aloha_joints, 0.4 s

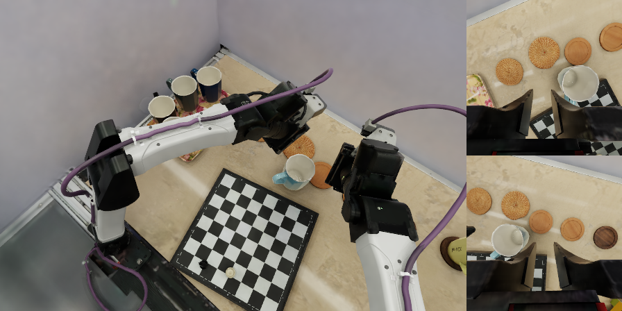R joints 28 114 102 -32 10 8, 480 -73 177, 70 19 -69, 26 -96 1, 34. L joints -24 116 103 -37 -3 -2, 480 103 156, 61 -21 -76, -35 -94 -1, 34. Camera 142 -1 762, 32 27 -91, 62 -78 -1
[-0.418, 2.029, 1.801, -0.640, -0.055, -0.036, 0.39, 0.490, 1.991, 1.785, -0.554, 0.170, 0.144, 0.38]

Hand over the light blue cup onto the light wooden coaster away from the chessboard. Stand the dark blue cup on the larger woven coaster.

[-0.299, 1.951, 1.868, -0.707, 0.050, 0.062, 0.39, 0.602, 2.106, 1.932, -0.656, 0.324, 0.298, 0.39]
